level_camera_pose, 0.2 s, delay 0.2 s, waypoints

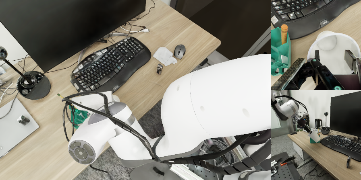R -100 696 265, 6 77 63, 98 -18 13, 52. Camera 857, 1 89 45, 100 -1 0
R475674316506577563598482513052

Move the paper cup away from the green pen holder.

R490686337527558577595499468052
